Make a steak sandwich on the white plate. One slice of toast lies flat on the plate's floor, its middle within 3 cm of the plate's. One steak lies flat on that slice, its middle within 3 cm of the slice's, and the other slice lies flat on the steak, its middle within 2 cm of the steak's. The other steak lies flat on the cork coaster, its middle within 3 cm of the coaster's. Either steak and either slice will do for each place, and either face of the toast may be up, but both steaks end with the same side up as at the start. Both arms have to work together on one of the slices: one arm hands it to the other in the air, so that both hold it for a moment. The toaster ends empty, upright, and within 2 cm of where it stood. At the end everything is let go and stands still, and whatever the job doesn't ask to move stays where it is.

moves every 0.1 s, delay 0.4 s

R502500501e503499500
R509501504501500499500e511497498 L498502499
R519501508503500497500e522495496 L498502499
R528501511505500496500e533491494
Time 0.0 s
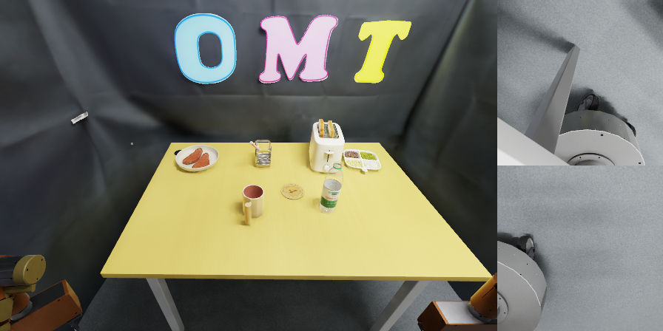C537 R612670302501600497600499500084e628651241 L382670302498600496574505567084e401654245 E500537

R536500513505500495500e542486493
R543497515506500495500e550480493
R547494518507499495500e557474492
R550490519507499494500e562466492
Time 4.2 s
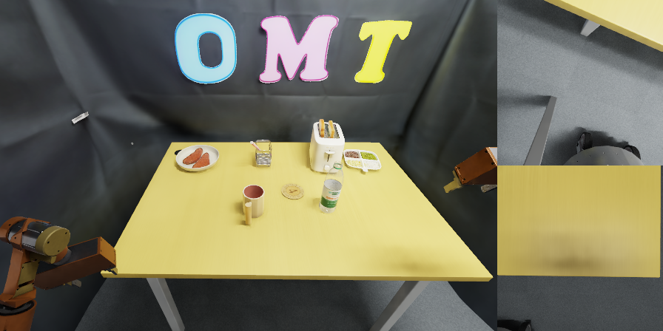C537 R634602362499591542600500501084e678496272 L401652344502595530597490523084e389646268 E500537

L549475532507527505500e467452546
L538484524504523505500e468450541
L527492519501519504500e469450534
L515499515499514504500e471452527
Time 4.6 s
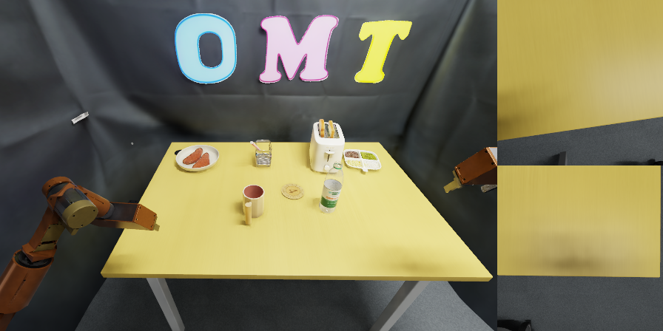C537 R634602362499591542600500501084e678496272 L424637365514589544598494480084e377633287 E500537

L505503513498510503500e473455521
L497505512497507502500e475459515
L492505511497504501500e479465511
L491504509497502500500e483472507
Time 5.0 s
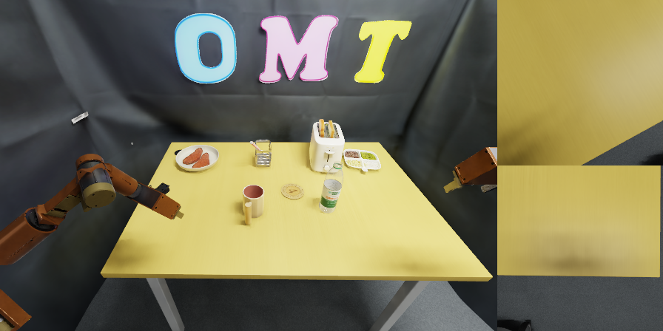C537 R634602362499591542600500501084e678496272 L441632375523588541585502448084e363611304 E500537

L491502507e488479505
L494501505499500500500e493488503
L497501502e498495502
hold
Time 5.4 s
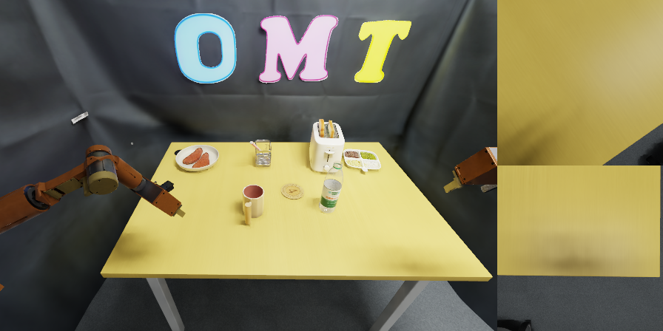C537 R634602362499591542600500501084e678496272 L439635379525590535581500441084e354597309 E500537

hold
hold
hold
E500567
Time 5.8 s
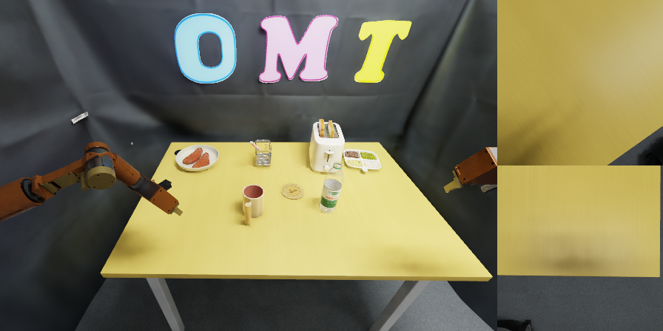C537 R634602362499591542600500501084e678496272 L437635380525591534581500441084e351593310 E500539

E500567
E500528
hold
hold
B505498501
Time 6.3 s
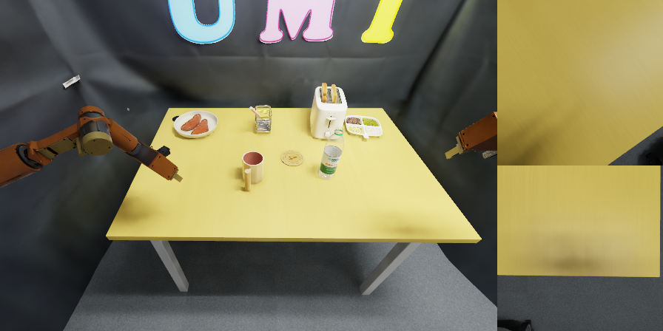C544 R635599363500591542600500500084e678493272 L438632382525591534580500440084e352589313 E500546

B509497502
B514495503
B517494503
B518493503
B518493503
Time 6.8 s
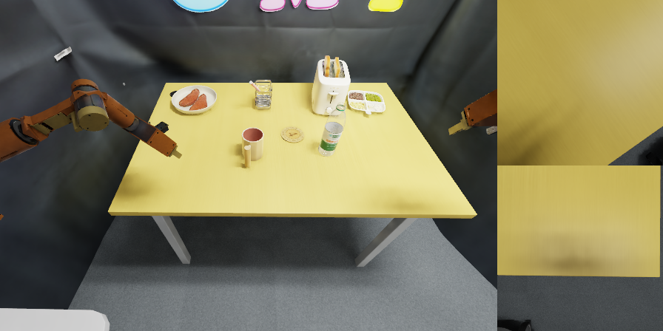C550 R633599361500591542600500500084e677492271 L437632379525591534581500441084e350589310 E500550

B518493503
B518493503
B518493503
B518493503
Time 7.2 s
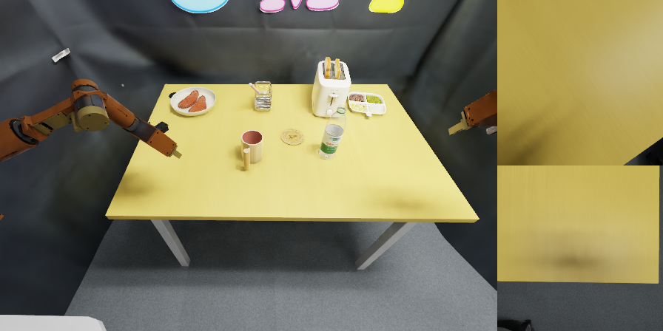C549 R636598361500591542600500500084e680491271 L440630380525591534581500441084e354588310 E500550

B518493503
B518494504
B518494504
B518493503
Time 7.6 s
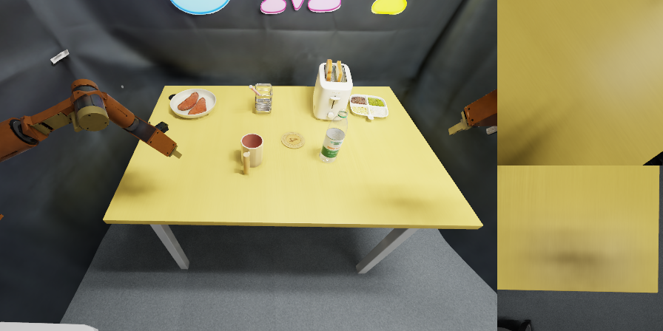C549 R636596361499591542600500501084e680489271 L439628379525591534581500441084e353586309 E500550

B518493503
B518493503
B518493503
B518493504
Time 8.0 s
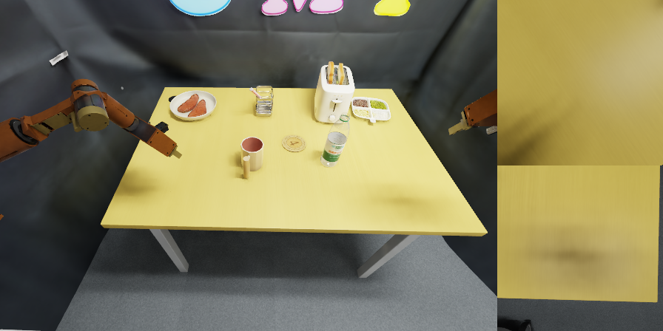C549 R635594363500591542600500500084e678487273 L438626382525591534580500441084e352584313 E500550

B518493504
B518493503
B518493503
B518493503
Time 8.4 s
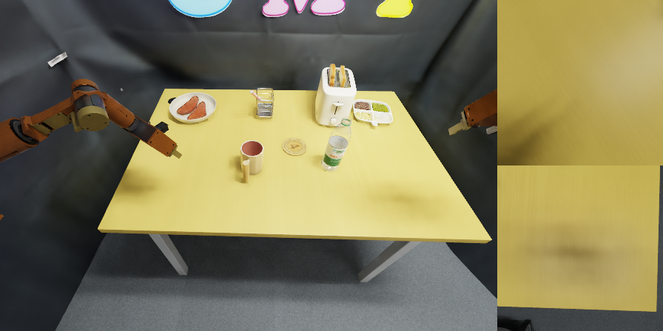C549 R636595357500591542600500500084e680488267 L439627375525591534581500441084e353585306 E500550

B518493503
B518493504
B518493504
B518493503
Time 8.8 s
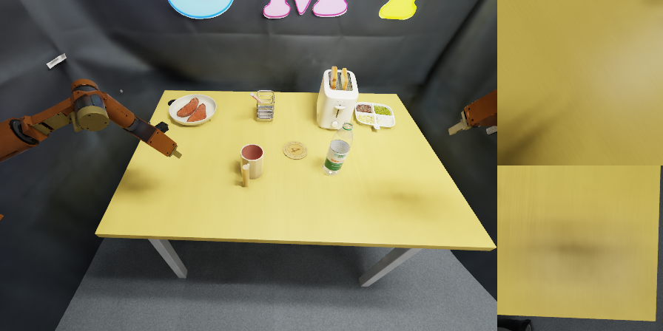C549 R640596363500591542600500500084e684490273 L444629381525591534581500441084e357586312 E500550

B518493503
B518493503
B518493503
B518493503
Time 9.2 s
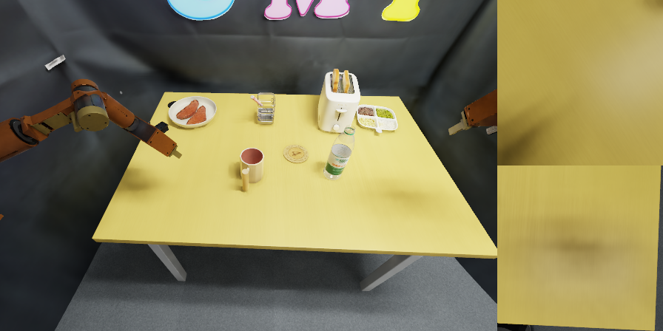C549 R635594359500591542600500500084e678488269 L439627378525591534580500441084e352584309 E500550

B518493504
B518493504
B518493503
B518493503
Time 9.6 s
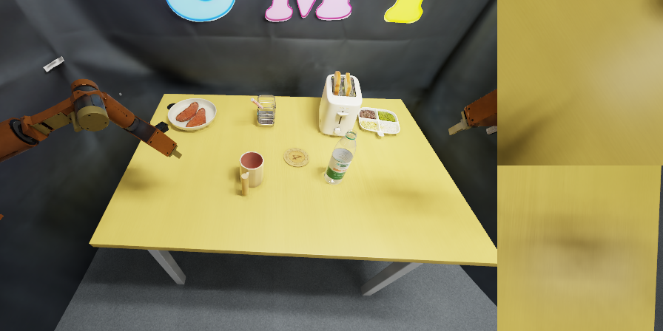C548 R635596365499591542600500501084e679489275 L438628382525591534581500441084e352586312 E500550

B518493503
B518493503
B518493503
B518493504
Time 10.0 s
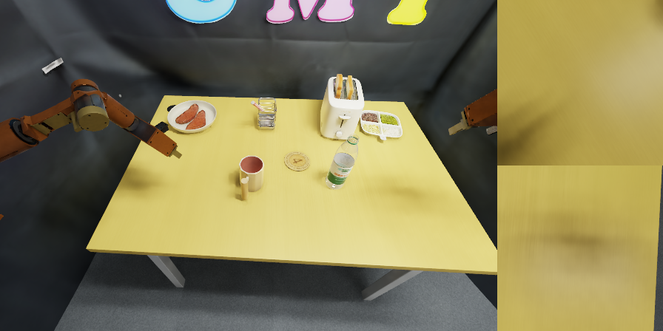C549 R633599359500591542600500500084e676492268 L436631378525591534580500441084e350589309 E500550

B518493504
B518494503
B518494503
B518493503
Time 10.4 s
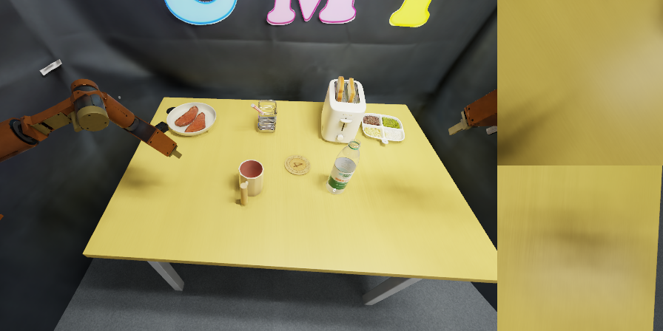C550 R631598357500591542600500499084e674491266 L435631378526591533580500440084e348588310 E500550

B518493503
B518493504
B518493503
B518493503
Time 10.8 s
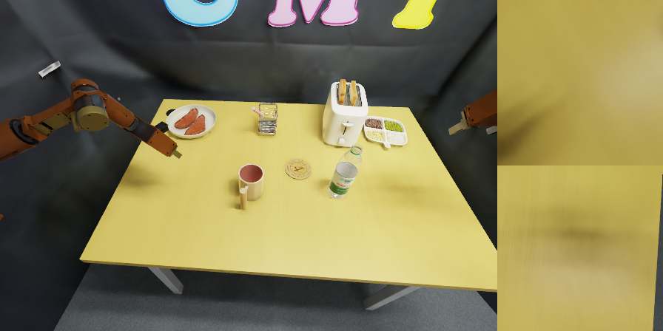C549 R636596362500591542600500500084e680490271 L440629380525591534581500441084e353586311 E500550

B518493504
B518493504
B518493503
B518493503
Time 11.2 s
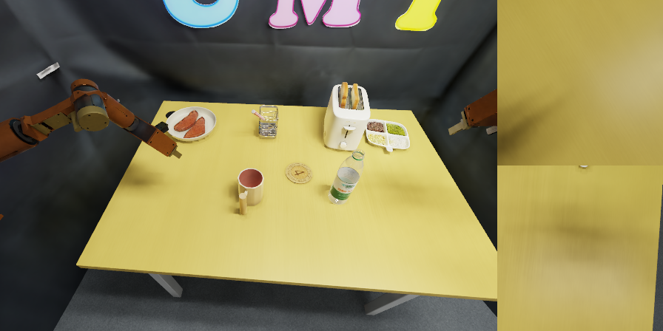C549 R637598360500591542600500500084e680491270 L440630380525591534580500440084e354588311 E500550

B518493503
B518493503
B517493504
B517493503
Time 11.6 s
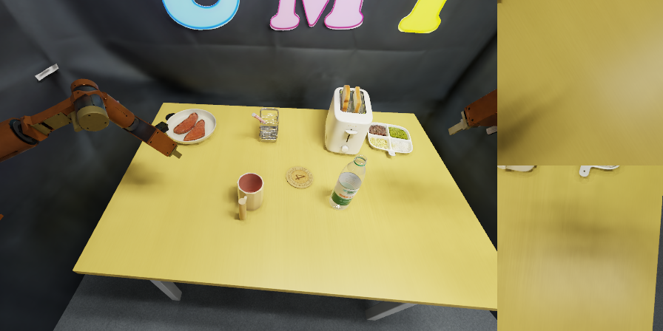C549 R639593358500591542600500498084e681487267 L443626380526591533579500439084e355583312 E500550

B517493503
B518493503
B518493503
B518493504
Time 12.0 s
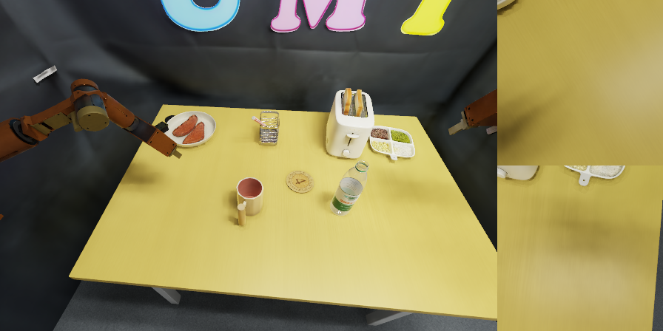C549 R635596362500591542600500500084e679489272 L439629381525591534581500441084e353586311 E500550

B518493504
B518493503
B518493503
B518493503
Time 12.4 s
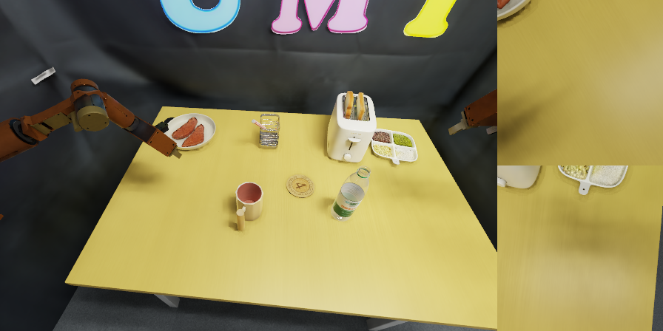C549 R632598365500591542600500500084e675491275 L435631383525591534581500441084e349588314 E500550

B518493503
B518493503
B518493503
B518493504
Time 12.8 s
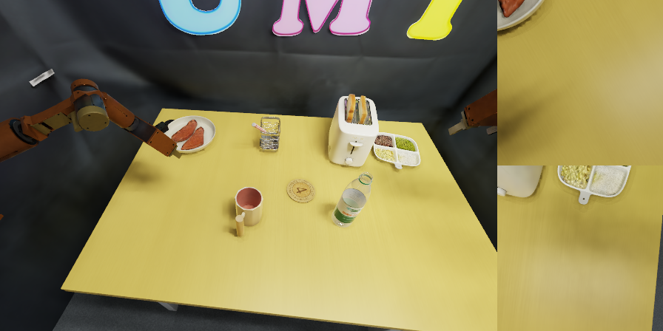C549 R634597363499591542600500502084e679490274 L437629379525591534581500442084e352587309 E500550

B518493504
B518493504
B518493503
B518493503
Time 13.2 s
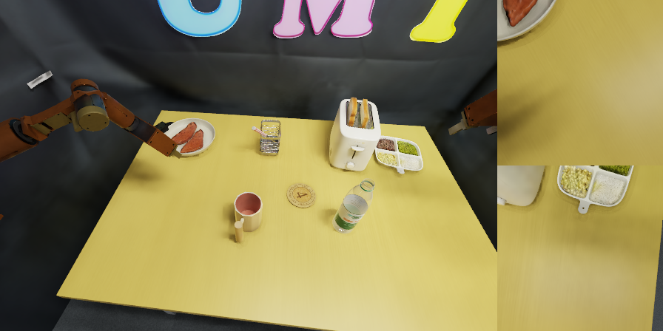C549 R635596361500591542600500500084e678490271 L439629381525591534580500440084e352586311 E500550

B518493503
B518493503
B518493503
B518493503
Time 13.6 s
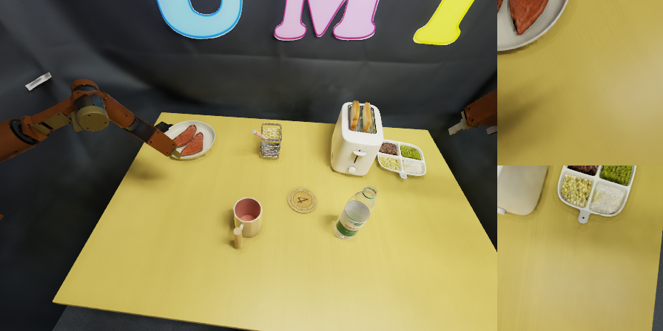C549 R636599360500591542600500500084e680492270 L439631378525591534581500441084e353589309 E500550

B518493503
B518493504
B518493504
B517493504
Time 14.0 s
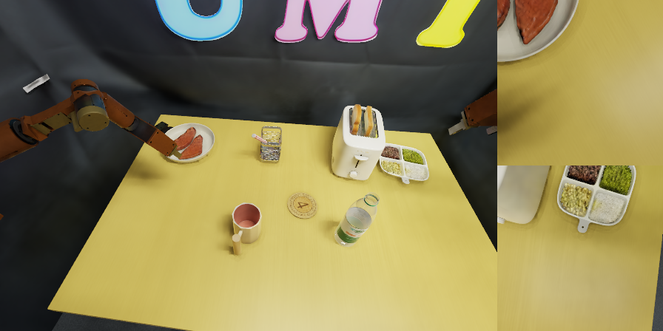C549 R634597363499591542600500501084e679490273 L438629379525591534581500442084e352587309 E500550

B517493503
B517493503
B518493503
B518493503
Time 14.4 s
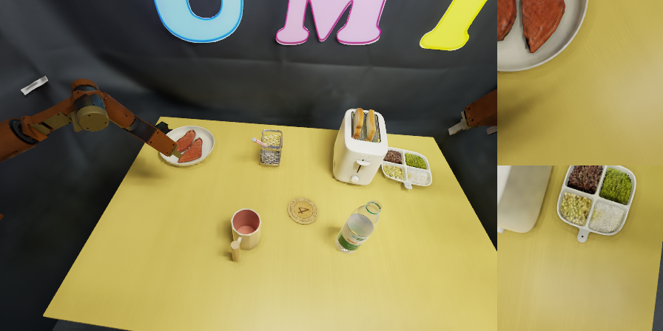C549 R635598364499591542600500501084e679491274 L438630380525591534581500442084e353588310 E500550

B518493503
B518493503
B518493503
B518493504
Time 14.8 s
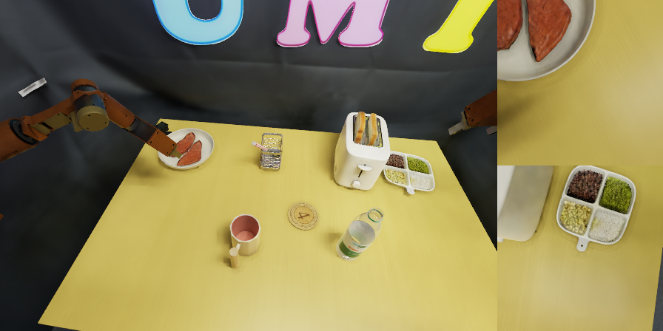C549 R636597363500591542600500500084e679491273 L440630382525591534580500441084e353587313 E500550

B518493503
B518493503
B518493504
B518493503
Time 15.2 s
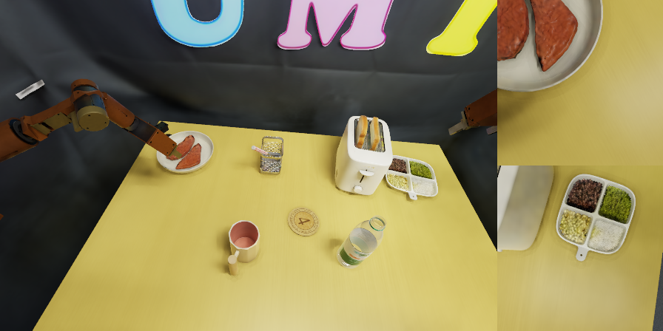C549 R637596359500591542600500500084e680489268 L441628378525591534580500440084e354586309 E500550

B518493503
B518493503
B518493504
B518493504
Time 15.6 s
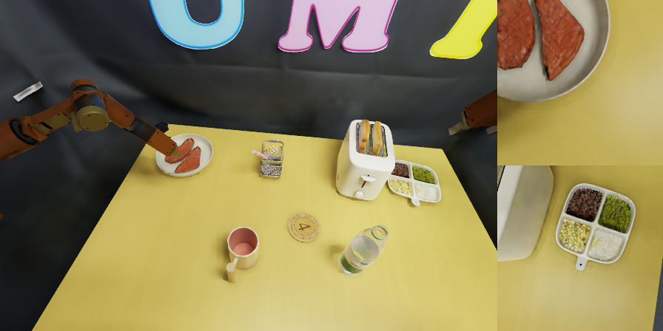C549 R634597362500591542600500500084e677491271 L437630380525591534581500441084e351587311 E500550

B517493503
B517493503
B517493503
B518493503
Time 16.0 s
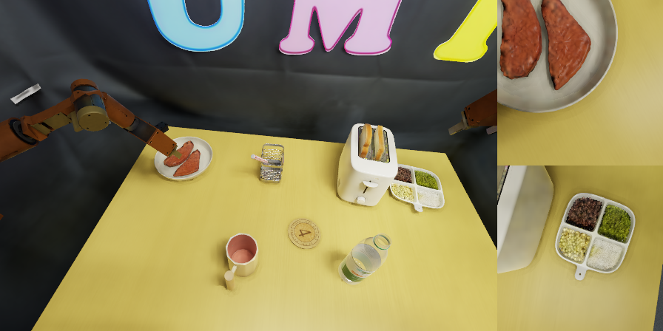C549 R635599357500591542600500499084e677492265 L439631378526591533580500439084e352589311 E500550

B518493503
B518493503
B518493503
B518493504
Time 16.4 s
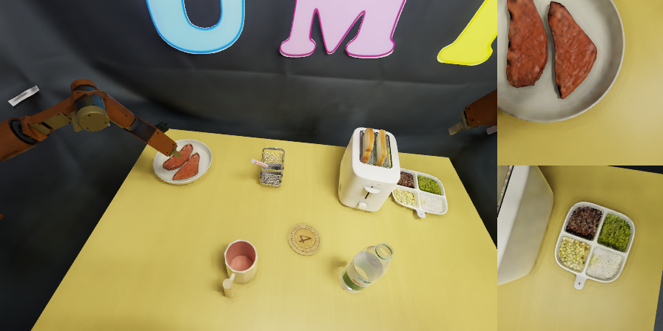C549 R633594357499591542600500501084e678487267 L437626374525591534581500441084e351584304 E500550

B518493504
B518493503
B518493503
B518493503
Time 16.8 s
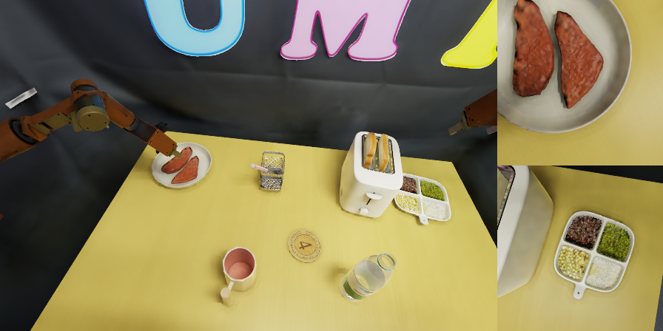C550 R636599361499591542600500501084e680493270 L439632379525591534581500441084e353589309 E500550

B518493503
B518493503
B513495502
B508496502
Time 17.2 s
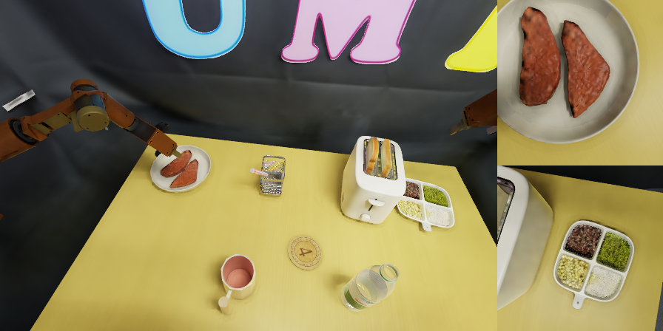C549 R636598362499591542600500501084e681491272 L439630378525591534581500442084e354588307 E500550

hold
hold
hold
hold
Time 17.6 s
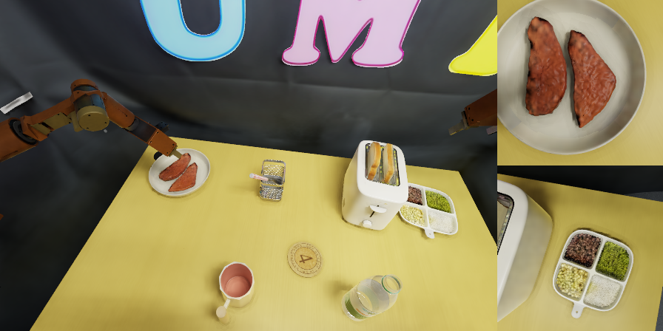C550 R635599361500591542600500500084e679493270 L439632379525591534581500441084e353589310 E500550

hold
L500503501499501501500e503499502
L498513501497504504500e506498504
L496524502494508508500e511496507
L494533503492510510500e515494510
L492537504491512511500e518492512
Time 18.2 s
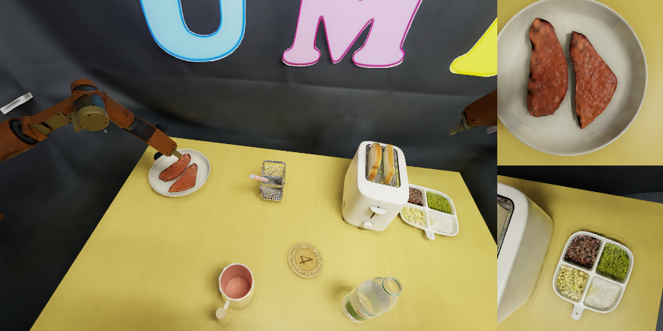C550 R635599360500591542600500500084e679493270 L439632379525591533580500440084e353589310 E500550

L488537505490514511500e520491512
L486534505490513511500e521490512
L484529505491512510500e521490511
L484523506492512508500e519491510
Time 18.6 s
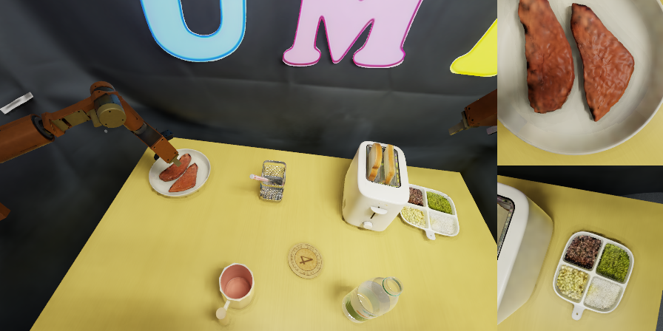C550 R635599360500591542600500500084e679493270 L436645380516597520570503429084e359587313 E500550

L485516506493510506500e517491508
L489510505495506504500e513493506
L493506503497503502500e508496504
L498502501e503499501
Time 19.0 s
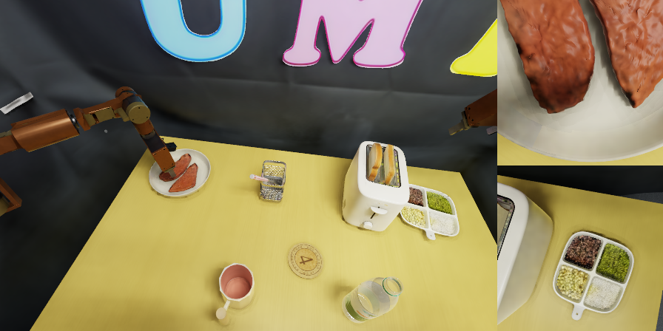C550 R635599360500591542600500500084e679493270 L429658382504600504554501416084e367583318 E500550

hold
hold
hold
hold
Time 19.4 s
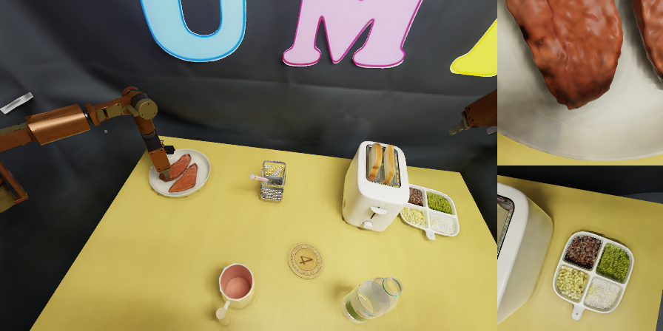C550 R635599360500591542600500500084e679493270 L426661383500600499549499413084e371581320 E500550

L499505500500501500482
L498510500501501501482
L499513500500500501493
L500515500
L500511500
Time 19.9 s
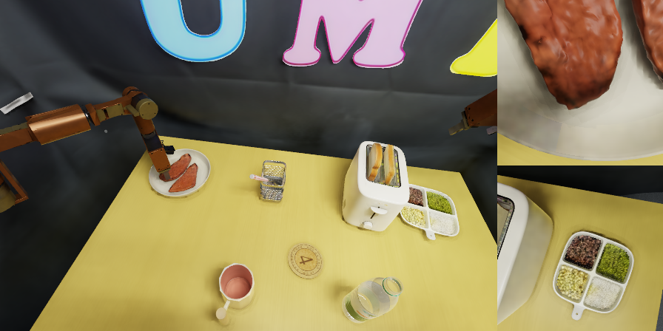C550 R635599360500591542600500500084e679493270 L426661383500600499548499412072e371581320 E500550

L500511500
L500514500
L500512499
L503506502500492500500
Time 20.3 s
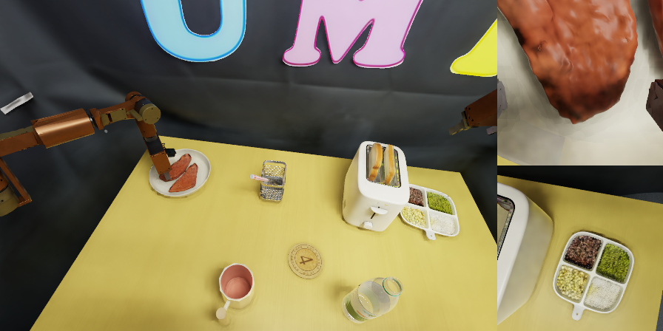C550 R635599360500591542600500500084e679493270 L426665384500600500548500412066e372583320 E500550

L507503505501484500500
L509501506501482500500
L509500506500482500500
L509500506500482499500
